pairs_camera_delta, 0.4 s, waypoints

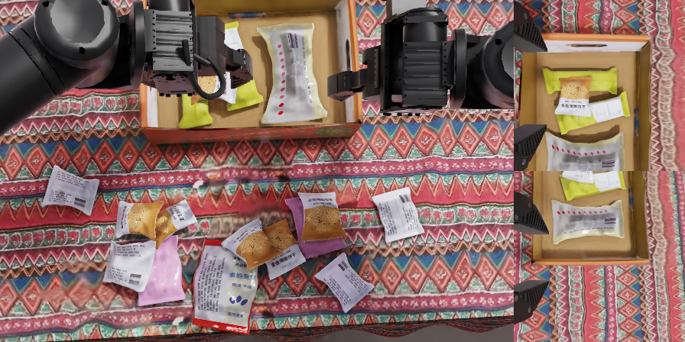R 145 -107 936, -11 2 99, 99 0 11, 59. L -78 -122 948, -1 13 99, 100 -3 2, 86. Camera 1016, 0 -26 -97

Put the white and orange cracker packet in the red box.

R: position x=+0 y=+0 z=+0 grip=+1 | L: position x=-3 y=+10 z=-25 rotation rx=+0.4 ry=+0.3 rz=+0.3 grip=-1
